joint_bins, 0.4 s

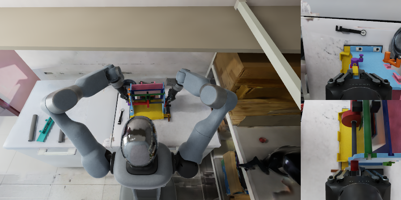R joints -95 -70 45 92 81 -3 -55, 490 -162 175, 1 26 -97, 100 5 2, 22. L joints -88 -66 123 -92 101 -23 -60, 474 130 221, 1 -23 -97, 100 6 0, 15. Camera -174 -43 1177, 56 1 -83, 1 -100 -1

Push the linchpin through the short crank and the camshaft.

128 128 128 128 128 128 128 0 130 128 128 127 128 129 132 0
